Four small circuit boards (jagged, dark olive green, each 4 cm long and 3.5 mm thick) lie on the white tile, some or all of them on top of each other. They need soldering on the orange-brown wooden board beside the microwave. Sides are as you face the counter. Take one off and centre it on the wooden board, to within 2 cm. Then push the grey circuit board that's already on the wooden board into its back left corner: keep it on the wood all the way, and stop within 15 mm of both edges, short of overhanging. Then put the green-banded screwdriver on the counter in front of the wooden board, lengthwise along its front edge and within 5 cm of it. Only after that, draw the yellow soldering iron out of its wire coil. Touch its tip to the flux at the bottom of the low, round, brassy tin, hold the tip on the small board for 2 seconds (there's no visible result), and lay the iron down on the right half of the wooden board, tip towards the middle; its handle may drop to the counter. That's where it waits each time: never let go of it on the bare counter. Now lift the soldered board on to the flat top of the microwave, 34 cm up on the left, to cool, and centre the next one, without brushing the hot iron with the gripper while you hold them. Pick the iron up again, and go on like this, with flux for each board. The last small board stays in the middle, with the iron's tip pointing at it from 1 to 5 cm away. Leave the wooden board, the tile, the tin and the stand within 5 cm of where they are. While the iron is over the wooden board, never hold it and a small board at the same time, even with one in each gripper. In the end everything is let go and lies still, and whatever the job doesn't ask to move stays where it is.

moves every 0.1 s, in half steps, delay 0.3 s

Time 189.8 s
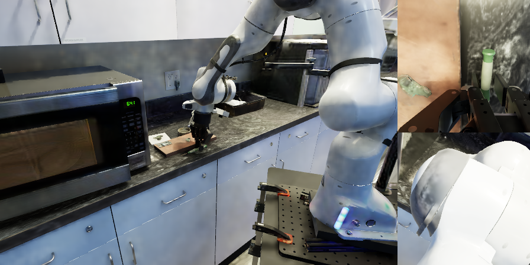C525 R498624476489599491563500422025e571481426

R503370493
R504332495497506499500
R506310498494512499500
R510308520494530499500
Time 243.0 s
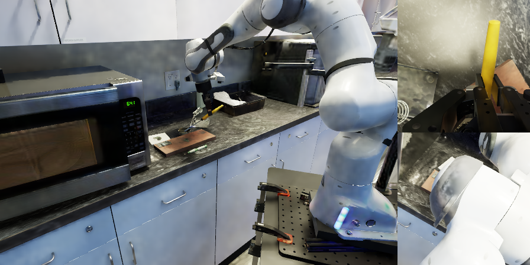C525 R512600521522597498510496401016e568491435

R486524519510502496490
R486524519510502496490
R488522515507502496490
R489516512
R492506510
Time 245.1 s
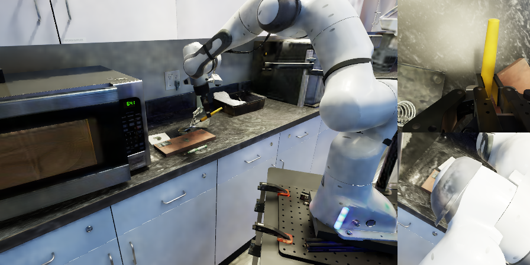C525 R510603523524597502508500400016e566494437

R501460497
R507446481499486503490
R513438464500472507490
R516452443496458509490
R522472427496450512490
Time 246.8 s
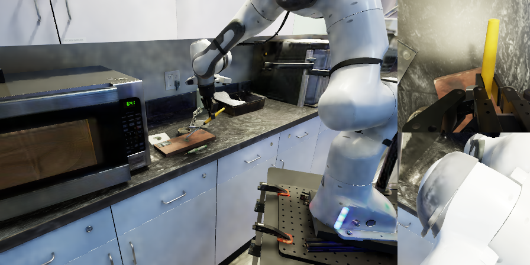C525 R514601509518598506544497410016e574481427

R501508497503494505490
R500508500502496506490
R500508500502496506490
R500510500502496506490
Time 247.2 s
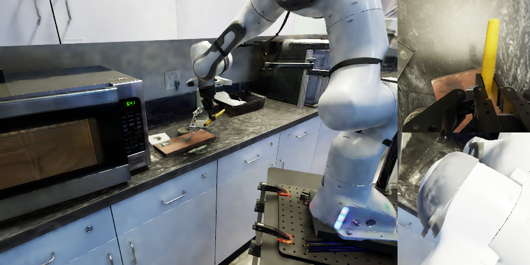C525 R514602509518598506545498411016e574481427

R502510499502496506490
R500512500502496506490
R500512500502496506490
R502514499502496506490
R502514499502496506490
R502514499502496506490
R502514499502496506490
R502516499502496506490
R502514499502496506490
R501510497
R498506497
R498504497
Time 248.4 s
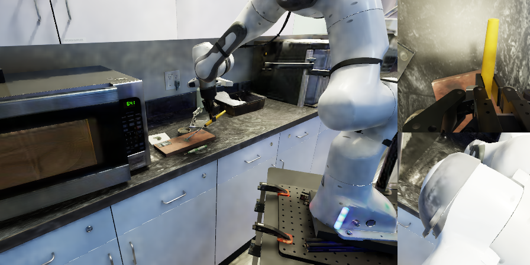C525 R515604509516598507546499411016e574481427

R498502497
R498504497
R498504497
R498504497
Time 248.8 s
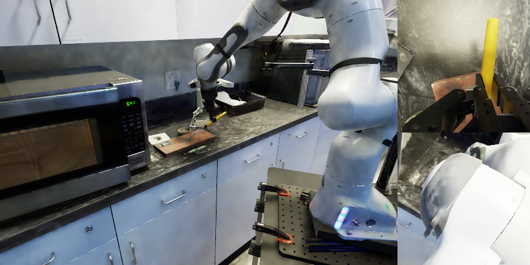C525 R515604510515599507546499411016e575481427

R498504497
R498504497
R501504497
R501504497
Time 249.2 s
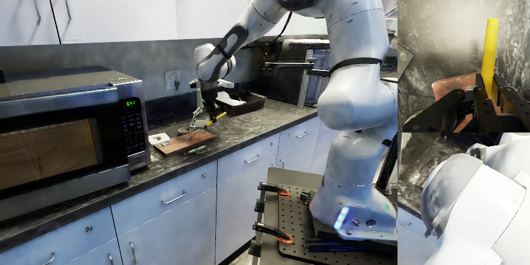C525 R515605510515599508546500411016e575481427

R501504497
hold
hold
hold
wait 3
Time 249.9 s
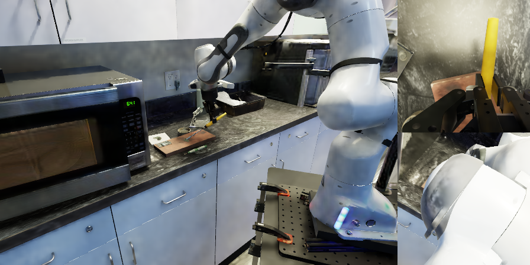C525 R516605509515599508547500411016e575481427

hold
R502486506498498501490
R505472511496496505490
R514488529487492520490
R521502548478488533490
R522524562471484544490
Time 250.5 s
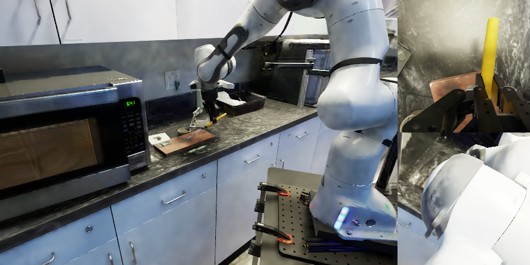C525 R516606509515599507548500412016e576481428

R519546568467484549490
R502558563471484547490
R486562556473486543490
R472554546477488538490
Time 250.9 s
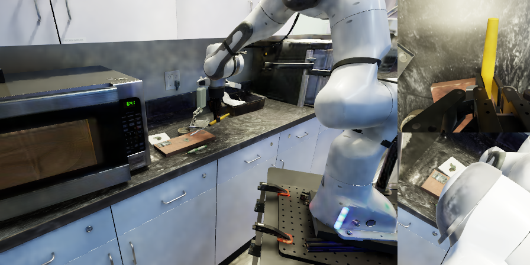C525 R521606514502600498554498416016e581482431

R466542536479492534490
R466532529482494528490
R472524523483494522490
R473518517485496517490
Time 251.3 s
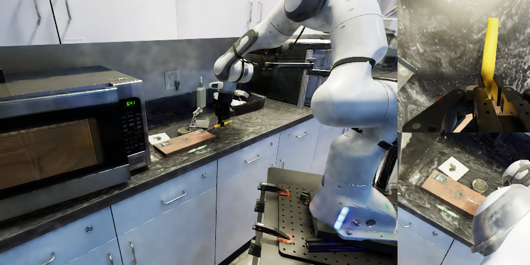C525 R525616521484598486561499421016e588490442

R475516513487496513490
R478512509490498511490
R480510506491500508490
R481506503493502507490
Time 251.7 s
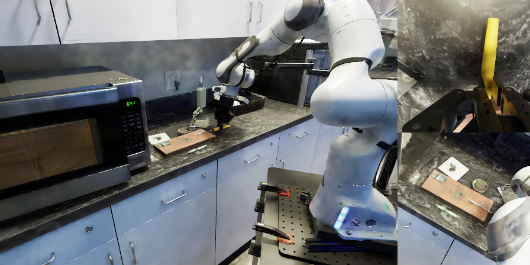C525 R523621523476595481564501423016e591497447

R482502502493502507490
R482502502492502505490
R482502502492502505490
R482502502493502504490
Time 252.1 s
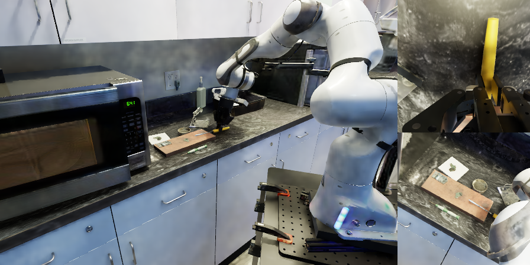C525 R523623524475595480564501423016e591499449

R482502502493502504490
R484502501493502504490
R487502501493500504490
R488502500
R491502501
